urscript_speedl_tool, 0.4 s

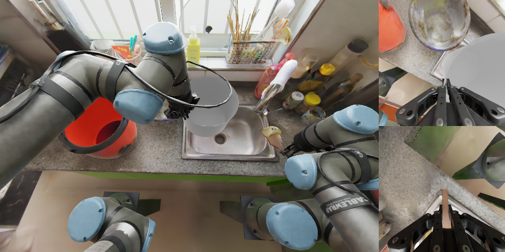R 408 630 177, 0 100 0, -81 0 -58, 18. L -20 493 276, 10 99 3, 84 -10 54, 6. Camera 917, -1 90 43, 100 1 0

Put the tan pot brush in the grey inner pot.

speedl(in_tool([0.000, 0.000, 0.000, 0.00, 0.00, 0.00]), a=5) # right
rq_move(255) # right
speedl(in_tool([-0.070, 0.113, 0.198, 0.00, 0.01, -0.10]), a=5) # left
rq_move(254) # left
